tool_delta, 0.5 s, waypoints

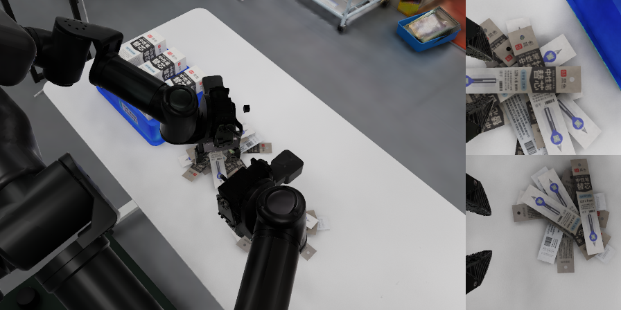R 42 951 478, 8 99 7, 68 0 -73, 46. L -34 1036 745, -6 99 16, 98 3 17, 48. Camera 1064, 0 80 60, 100 -1 0

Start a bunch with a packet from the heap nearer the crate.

R500500500500500500499 L499502501501501500480
